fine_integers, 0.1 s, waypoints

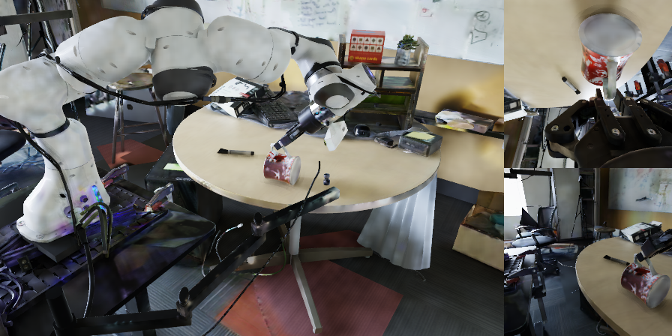R 506 -304 129, -10 69 -72, -99 -15 0, 25. Camera -433 -858 656, 71 50 -49, 57 -82 0
50593,-30413,12923,-19174,16540,7736,2527

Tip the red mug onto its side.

50803,-31098,11766,-19017,16395,7866,2536
